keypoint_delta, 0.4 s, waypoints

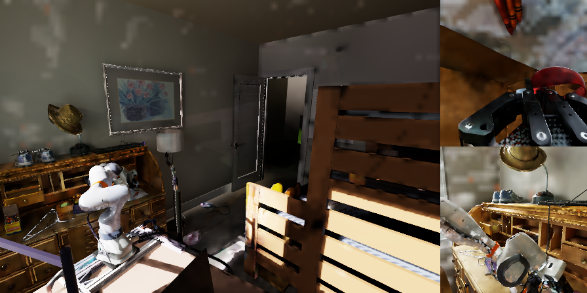R -839 843 1940, 12 70 70, -99 1 16, 5. Camera 919, 0 23 97, 100 0 0

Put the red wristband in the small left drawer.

R520439395482513490492516481
